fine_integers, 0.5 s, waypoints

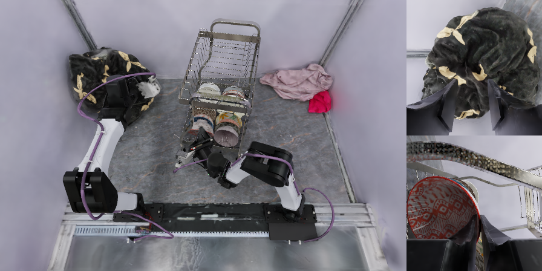R 311 53 150, 87 49 7, 0 -14 99, 4. L 438 331 281, 92 -5 -40, -39 -39 -84, 40. Camera -168 16 955, 49 3 -87, 1 -100 -3
31135,5348,14990,9897,14841,17052,409,43845,33083,28121,-18389,12696,-12516,3990

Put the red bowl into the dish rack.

30573,5816,13035,10149,14830,17215,0,43844,33072,28128,-18390,12703,-12524,4010
